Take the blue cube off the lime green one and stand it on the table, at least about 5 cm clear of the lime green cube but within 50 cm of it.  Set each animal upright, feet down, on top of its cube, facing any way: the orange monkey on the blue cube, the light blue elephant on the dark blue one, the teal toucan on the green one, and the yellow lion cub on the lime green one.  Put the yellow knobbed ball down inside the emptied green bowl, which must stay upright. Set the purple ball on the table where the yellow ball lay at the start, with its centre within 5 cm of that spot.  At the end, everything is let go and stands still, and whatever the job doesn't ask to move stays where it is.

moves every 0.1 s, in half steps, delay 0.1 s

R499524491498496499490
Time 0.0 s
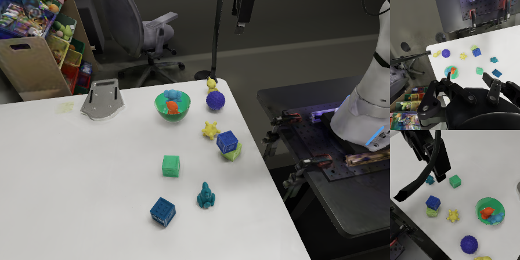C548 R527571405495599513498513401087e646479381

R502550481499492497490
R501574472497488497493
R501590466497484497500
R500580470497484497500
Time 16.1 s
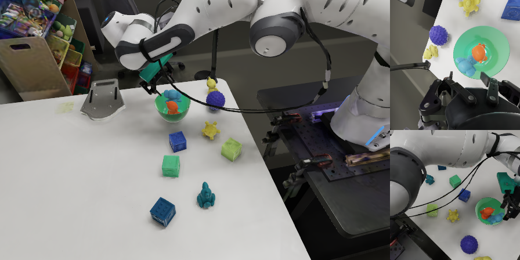C548 R470655447543589516434543439077e548560397

R496496485
R498498490
R501500494
hold
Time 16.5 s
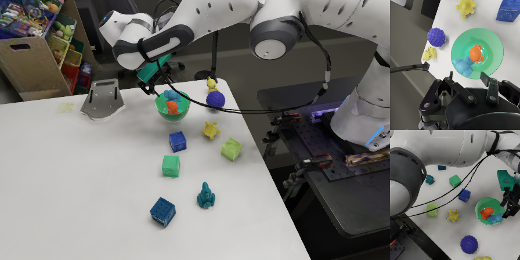C548 R469654445543589515433543440077e548561397

hold
R503498503
hold
hold
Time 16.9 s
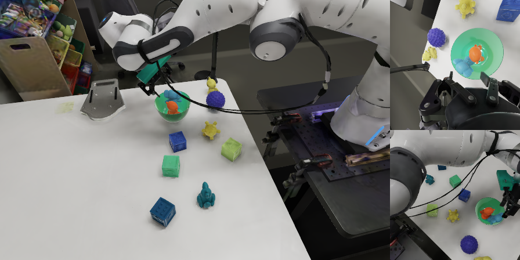C548 R469654445544589516433544441077e548561396

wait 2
R503494499501510509505e497448486
R505490498501520518505e499398471
R512488498502530525500
R523482492501534529500
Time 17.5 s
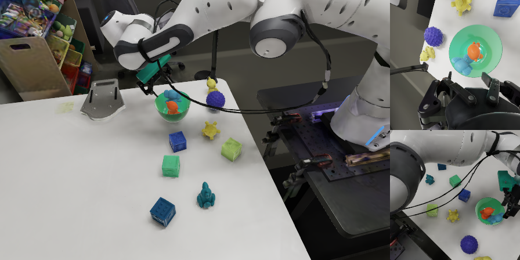C548 R467655446539591515427540445083e548557396

R533480488501538529500
R540482482499538528500
R546488478499538528500
R547492477496538529500
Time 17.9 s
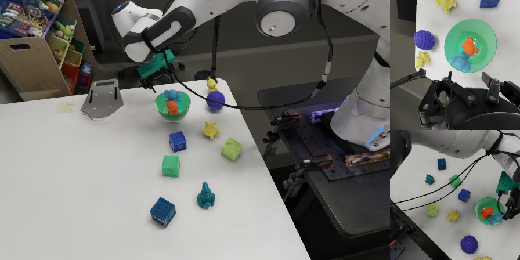C548 R467654448527596510413529460082e548543393

R547496477496538529500
R545496476495538528500
R541498476493538527500
R535500474493538527500
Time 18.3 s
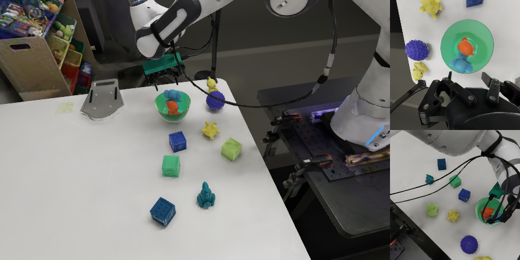C548 R470655448514599504403514479082e551532391

R529498473494526519500
R523496471495514511500
R514494471498506506500
R509492473
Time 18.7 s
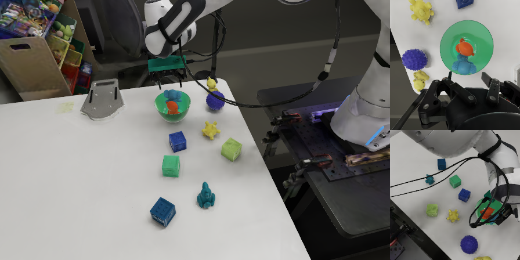C548 R473656448506600501401506492082e553527391

R506494476
R507494479
R508496482
R509498489
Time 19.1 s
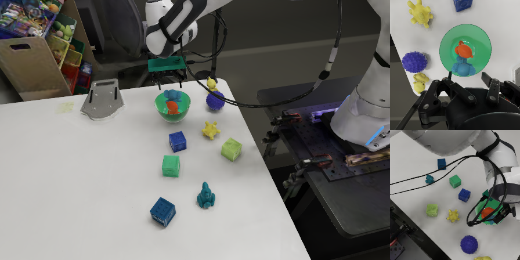C548 R473655446504600500400504493082e553525390

R509498495
R506500501
R503502503
R500502504
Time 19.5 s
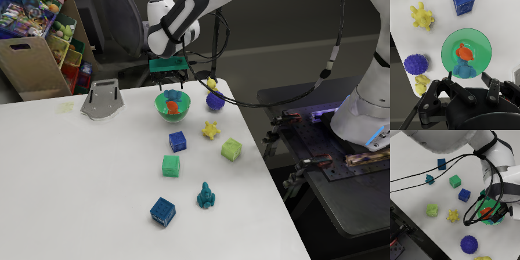C548 R474654445504600499400504493082e554523390

R498502504
R498502504
R498502504
R498502504
R497502503
R497502503
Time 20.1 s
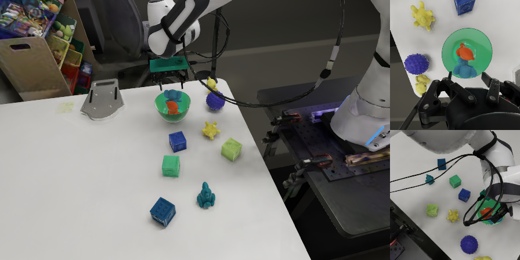C548 R475654445504600500400504493082e554523390

R497502503
R497502503
R497502503
R497502503
R497502503
R497502503
R497502503
R497502503
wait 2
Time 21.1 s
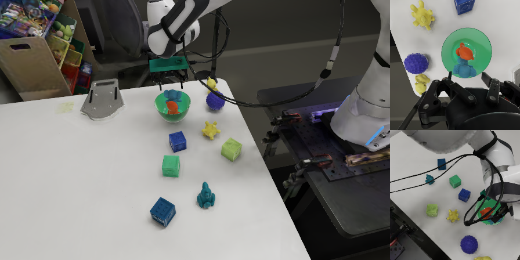C548 R474654445504600500400504492082e554523390

hold
hold
hold
hold
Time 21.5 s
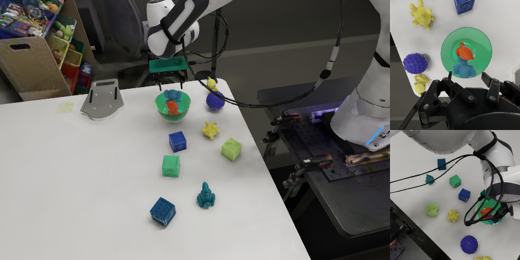C548 R474655445504600500400504492082e554524390

hold
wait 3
R503508497500500500505
R503518497500500500505
R503528497
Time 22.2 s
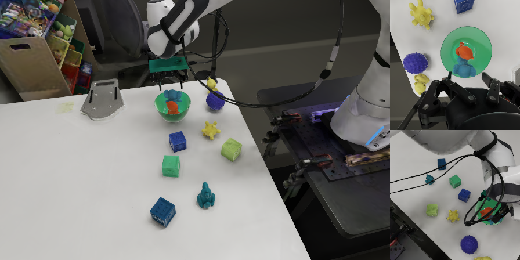C548 R474655445504600500400504492085e554524390

R503536499
R498534499
R494532499
R490526498
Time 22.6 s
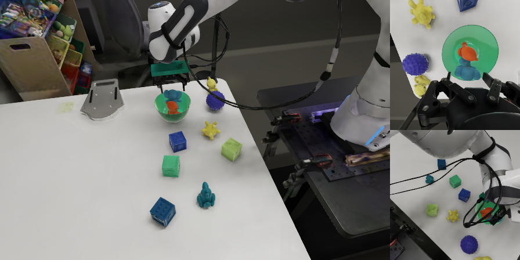C548 R476659445506600501400506492087e553526390

R490524498
R490522498498500506500
R490522498498502506500
R489516500498502506500
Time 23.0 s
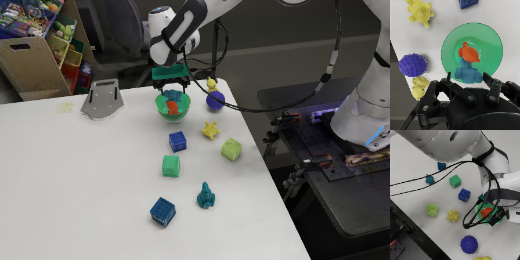C548 R476662445506600501401506492087e552528391

R487510499499500506500
R488506497499500506500
R489504495498500506500
R489504495498500506500
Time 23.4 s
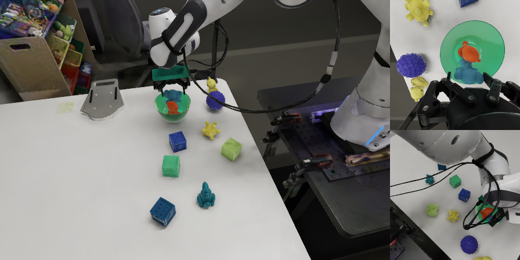C548 R476664446506600501401506492087e552529391

R491504496498500506500
R493502497498502506460
R494500498498500504460
R497498497499500502460
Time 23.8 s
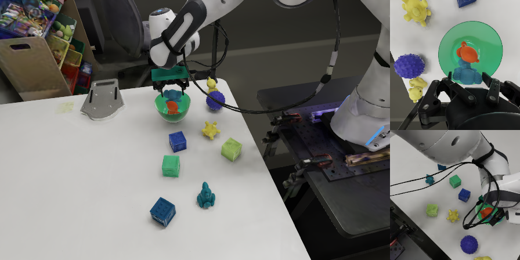C548 R475664445505600501400505493078e552529391

R499498497499498502460
R499498497499498502460
R499498497499498502460
R501498498499498502460
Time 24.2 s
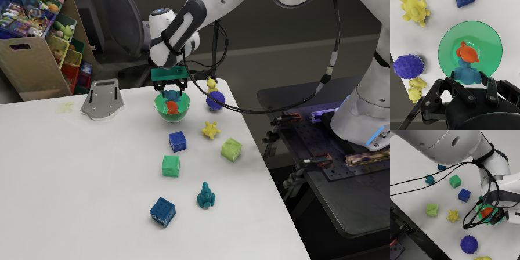C548 R474664446504600500400504493071e552529391

hold
R503498497
R503498497
R505498498
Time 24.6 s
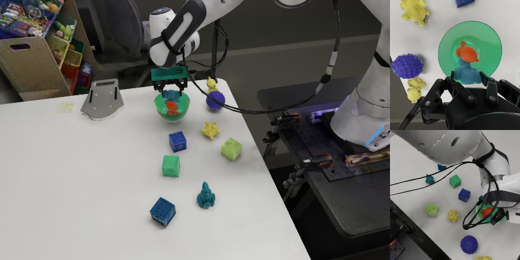C548 R474664445503600500400503492071e552529391

R505498498
R505498498
R505498498
R505498498
R505498498
R505498498
R503498497
R503498497
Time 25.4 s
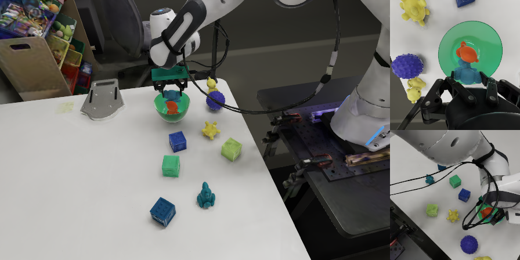C548 R474664446503600500400503492071e552529391

R502498496
hold
hold
hold
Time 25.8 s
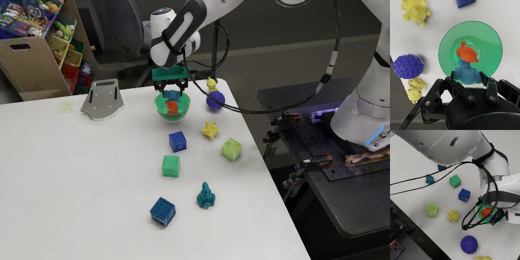C548 R475664445503600500400503492071e552529391

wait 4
R499480502
R499460502
R499428502
R503404503
R508380491
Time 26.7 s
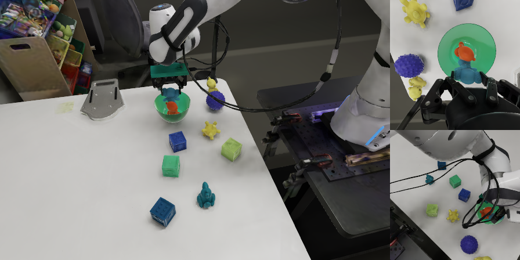C548 R473659445502600500400502492071e553526391

R512366477500496496490
R517390451502488496490
R520420428503482499490
R523450416503478499490
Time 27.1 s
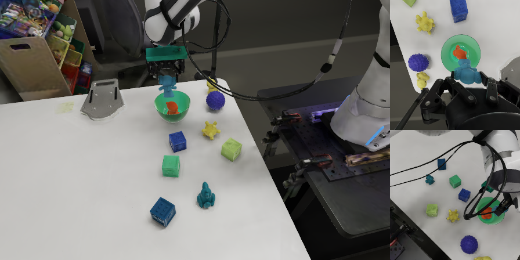C548 R471641440500600499401500489071e558515387

R523474436505482498490
R519482441506480501490
R514484441507476503490
R510484430508472506490
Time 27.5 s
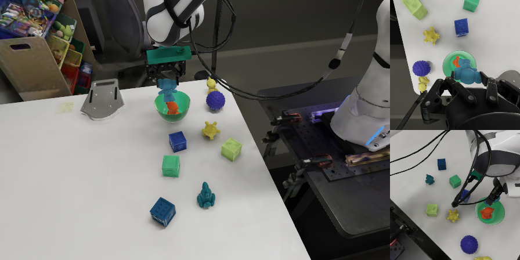C548 R473637428500600498402500481071e562509382

R506484444507478505490
R507484438506476507490
R506484435508474508490
R505484428508472508490
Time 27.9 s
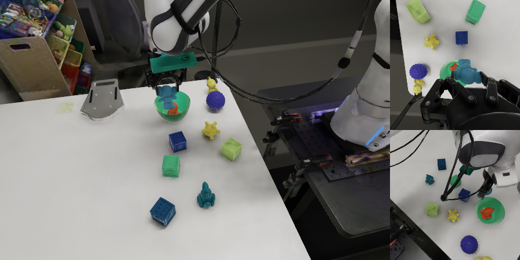C548 R474636415497600500405497467071e566504377

R505486443507478505490
R502488438506478507490
R501490437508474508490
R500490428508472508490
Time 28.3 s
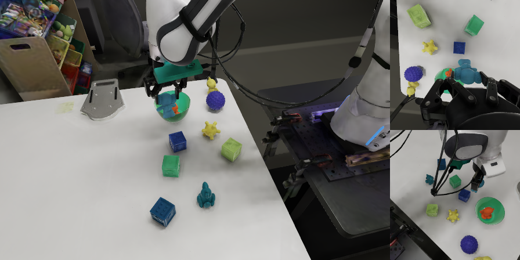C548 R474635403493600500410494456071e569501373

R500490444508478506490
R500490439508476508490
R499492436508474508490
R498494428509472508490
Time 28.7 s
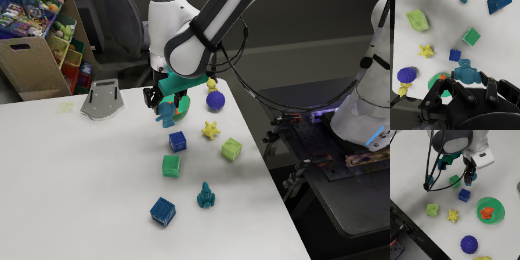C548 R475635391490600501417493445071e571499369

R498494445508478508490
R495494439508478508490
R494496437508476508490
R494496428509472508490
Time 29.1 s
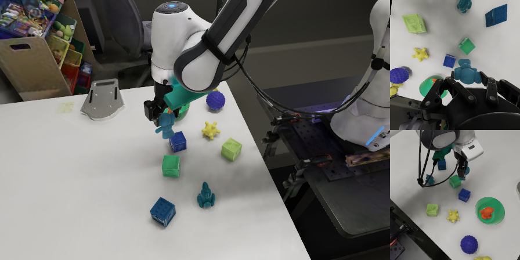C548 R475636379487599502424491436071e573498366

R494496443508478506490
R494498439508478506490
R491500435509476508490
R490502426509474508490
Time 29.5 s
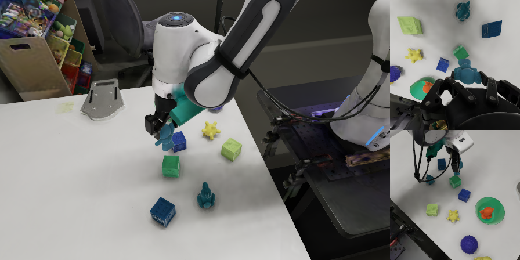C548 R476636368484599503433491426071e574498362

R490502441508478508490
R489506439509478508490
R486510435509476508490
R484514426511474509490
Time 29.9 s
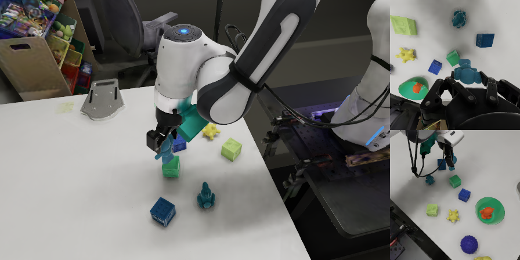C548 R477637356480598503443491418071e576498358

R484514441510480507490
R483520438510480507490
R479524437511480509490
R474524434513480510490
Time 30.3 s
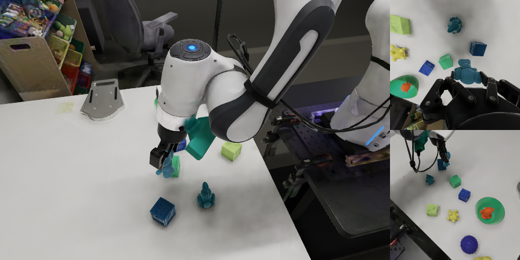C548 R478638344478597504454493411071e577499353

R472532427513478510490
R470534427513478510490e482544451
R464532441511482509490
R463534454511486509490
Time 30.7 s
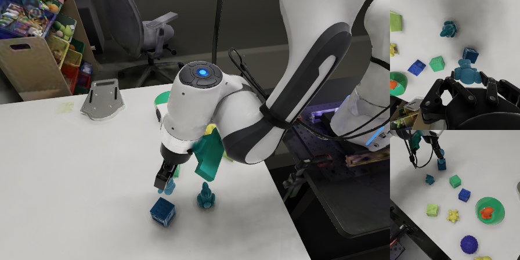C548 R479642332474597504466495406071e577501347

R462536462509490508490
R463534469508492508490
R463532474508494508490
R463530484508496508490
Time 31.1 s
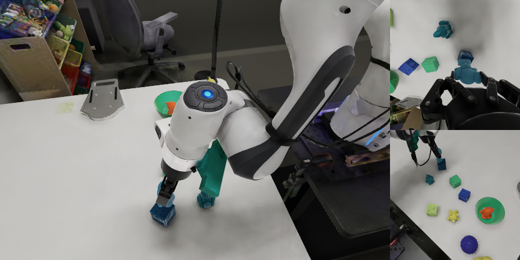C548 R479646325473596505473497404071e576505343

R465528491506498507490
R464526498506498507490
R465526500506500507490
R466526499506498507490
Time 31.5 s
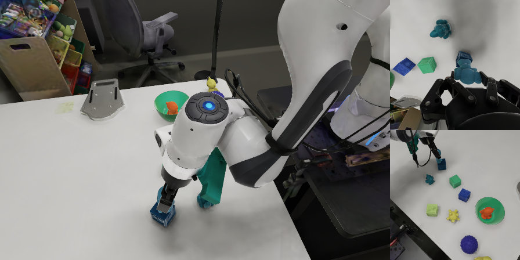C548 R479649324472596506476498403071e574508341

R467526497504498506490
R466520499504500506490
R468514499504500506490
R468510497505500504490
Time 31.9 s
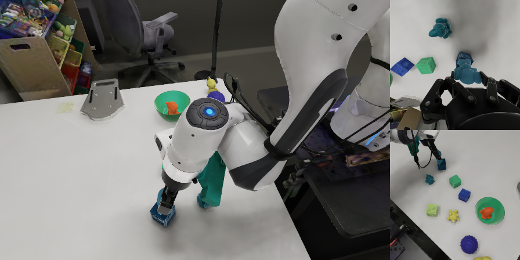C548 R479652324471596506477499403071e573509340

R470508498
R470506498
R471508501
R476508501
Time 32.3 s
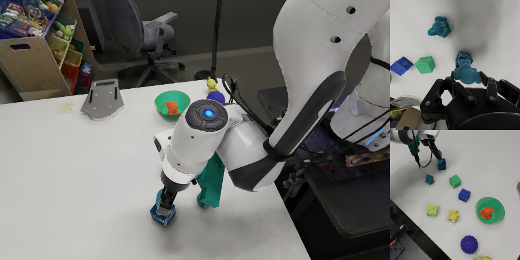C548 R477652323470595506477499403071e573510340

R482508501
R491504501
hold
hold
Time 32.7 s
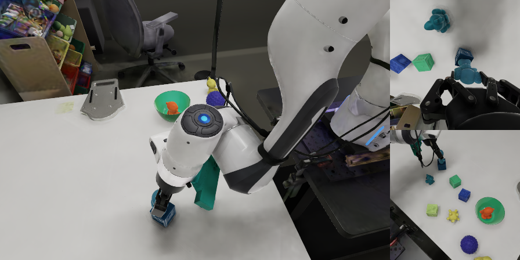C548 R474653323469595507477500403071e572513339

R504496502
R506496502
R506496502
R506496502
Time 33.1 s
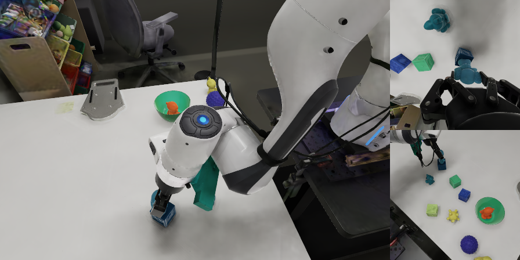C548 R474653323469595508477500403071e572513338

R504496500
R504496500
R504496500
R504496500
R504496500
R504498500
R504498500
R504500502
R506500502
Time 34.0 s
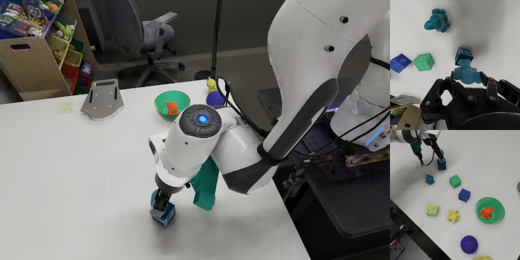C548 R474653323469595508476501403071e572512339

R504500502
hold
hold
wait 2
R501502498497500501516
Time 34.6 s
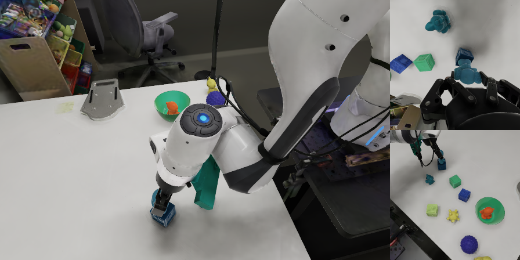C548 R475653323469595508476501403071e572512339

R501504498499500502516
R501502498499500502516
R499502497499500502510
R497502497
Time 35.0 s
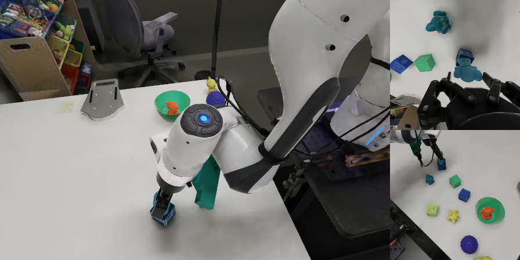C548 R475653324470595508476501403086e572512339

hold
hold
hold
hold
hold
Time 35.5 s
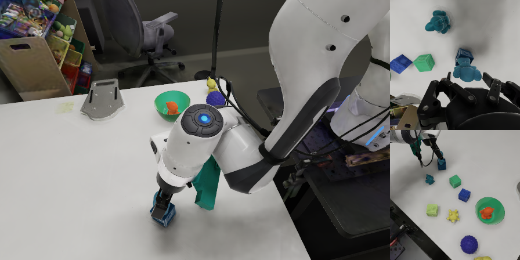C548 R475653323469595508477500403087e572512339

hold
hold
R506478501496506498500
R515452500494510498500
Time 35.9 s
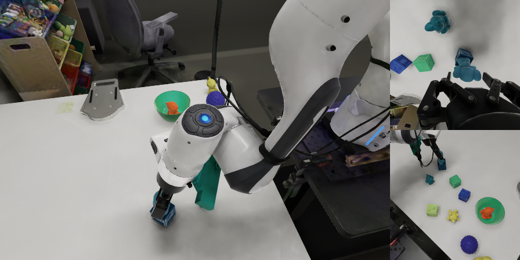C548 R475653323469595508476500403087e572512339

R534438506490524493500
R553432514486536487500
R571446526486544483469
R584462532484548482469
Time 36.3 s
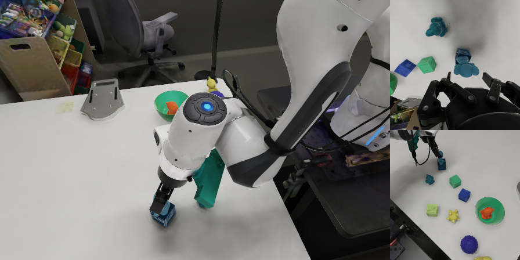C548 R477647324471595506465496406085e575507341

R590482534484550480473
R592498535484552480484
R590510534484552480494
R585516530484552480500
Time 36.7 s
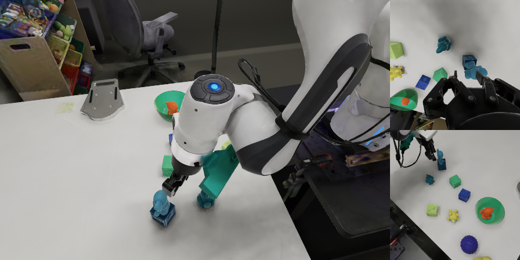C548 R487644328478597506446492416056e579501344

R582524526484552480500
R575528523486552481500
R553518514489536485500
R543522512489534485500
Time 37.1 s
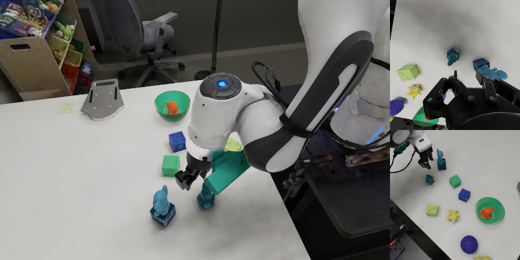C548 R499650334487599505424493436056e580499346

R535524509489532485500
R534526508491532485500
R522520505492524488500
R515524500493522491500
